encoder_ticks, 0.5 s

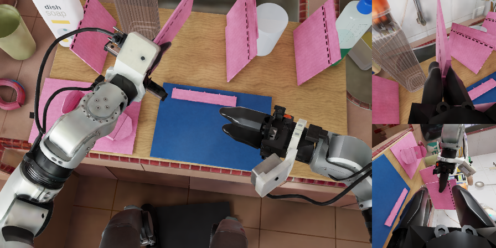R joints -3 -68 2 -6 -3 -51 25, 263 -125 194, 47 86 -18, 26 6 96, 33. L joints -53 23 -34 2 -40 44 9, 417 -29 163, 79 -52 -32, -59 -79 -17, 3. Camera 91 -47 698, 32 -3 -95, -9 -100 0
2010,1274,2074,1982,2008,1465,2330,33,1447,2312,1659,2066,1596,2544,2151,3

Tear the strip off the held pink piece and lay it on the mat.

1868,1265,2216,1989,2102,1584,2443,34,1541,2616,1404,1934,1996,2106,1984,0
